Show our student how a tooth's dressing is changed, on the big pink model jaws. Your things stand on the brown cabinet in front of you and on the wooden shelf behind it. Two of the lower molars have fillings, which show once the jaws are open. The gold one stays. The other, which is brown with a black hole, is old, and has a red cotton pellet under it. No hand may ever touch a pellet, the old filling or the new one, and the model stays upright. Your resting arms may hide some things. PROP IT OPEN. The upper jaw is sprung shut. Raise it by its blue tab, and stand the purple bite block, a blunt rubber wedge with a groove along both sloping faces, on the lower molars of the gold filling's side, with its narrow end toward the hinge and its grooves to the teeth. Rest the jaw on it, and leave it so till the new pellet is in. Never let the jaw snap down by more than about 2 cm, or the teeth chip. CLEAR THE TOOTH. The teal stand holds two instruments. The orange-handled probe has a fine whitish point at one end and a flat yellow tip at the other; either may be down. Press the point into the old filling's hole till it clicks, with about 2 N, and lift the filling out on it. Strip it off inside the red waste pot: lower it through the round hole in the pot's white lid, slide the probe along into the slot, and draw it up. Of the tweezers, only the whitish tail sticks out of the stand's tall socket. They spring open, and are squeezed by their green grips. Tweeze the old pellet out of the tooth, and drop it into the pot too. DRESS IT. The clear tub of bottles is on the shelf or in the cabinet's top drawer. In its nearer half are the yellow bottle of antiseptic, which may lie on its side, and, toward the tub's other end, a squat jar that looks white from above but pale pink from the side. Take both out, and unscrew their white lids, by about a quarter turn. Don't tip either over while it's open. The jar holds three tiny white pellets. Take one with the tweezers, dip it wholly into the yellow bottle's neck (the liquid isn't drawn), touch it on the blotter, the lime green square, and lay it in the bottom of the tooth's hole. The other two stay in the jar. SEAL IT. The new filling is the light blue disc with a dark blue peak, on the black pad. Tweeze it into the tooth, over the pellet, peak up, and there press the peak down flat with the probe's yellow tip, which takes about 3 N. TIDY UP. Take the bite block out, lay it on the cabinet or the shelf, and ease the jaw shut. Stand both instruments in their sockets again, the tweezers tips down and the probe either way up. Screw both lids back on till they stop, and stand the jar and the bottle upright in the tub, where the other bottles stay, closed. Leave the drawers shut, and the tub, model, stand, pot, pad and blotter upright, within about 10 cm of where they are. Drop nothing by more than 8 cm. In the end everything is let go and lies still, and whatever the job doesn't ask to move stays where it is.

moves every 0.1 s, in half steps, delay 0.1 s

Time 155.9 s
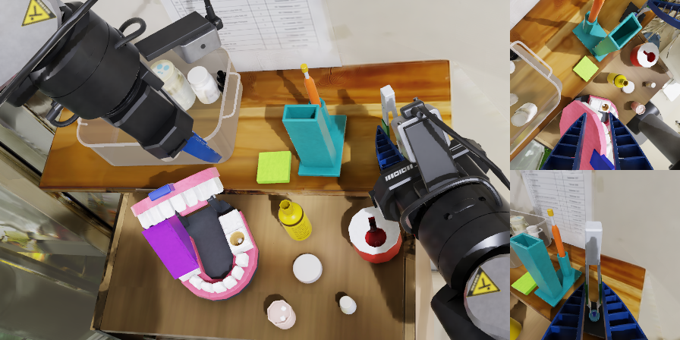C558 R495658345466533588593499536018e562595247 L443644336531595497563477426030e379577292

R500510502
R500510502
R500506500
hold
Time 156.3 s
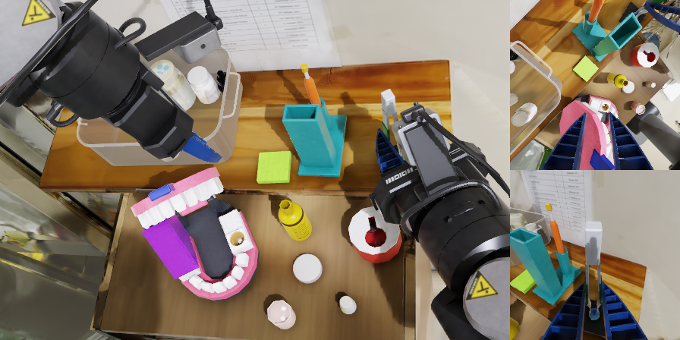C558 R495660345466534588593499536018e562596247 L443644336531595497563477426030e379577292

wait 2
R500500500498500500492
R500500500498500500492
R500498500500500500494
R502500500500500498494
